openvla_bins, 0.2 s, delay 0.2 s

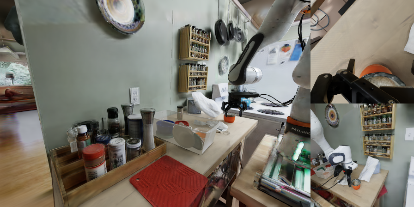R 534 90 855, 3 98 18, -100 1 9, 88. Camera 326, -1 -98 -20

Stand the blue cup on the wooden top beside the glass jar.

103 114 115 127 101 123 255
